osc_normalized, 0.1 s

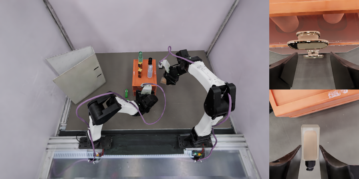R 361 -164 148, 18 55 -82, 95 -31 0, 32. L 314 -11 46, 90 -5 -43, -6 -100 -2, 64. Camera -155 30 924, 51 3 -86, -1 -100 -4

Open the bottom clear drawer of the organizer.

[0.000, 0.000, 0.000, 0.000, 0.000, 0.000, 1.00, 0.000, -0.002, 0.000, -0.002, 0.002, 0.003, -0.42]
